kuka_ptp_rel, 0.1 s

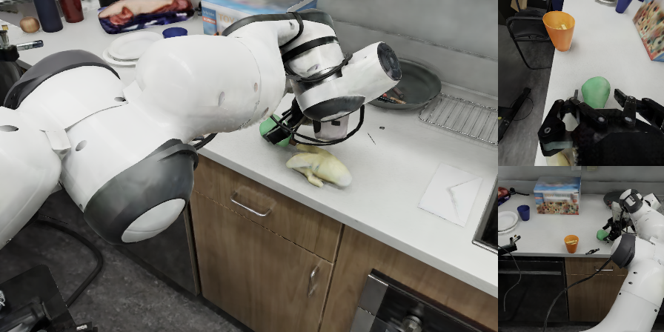R joints -12 58 25 -60 23 110 63, 751 190 243, -9 67 -73, 94 29 16, 80. Camera 222 -388 811, 46 59 -66, 79 -61 0

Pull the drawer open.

PTP_REL {A1 -0.12, A2 -0.25, A3 0.01, A4 0.14, A5 0.00, A6 -0.38, A7 0.15}
GRIP(79.7)
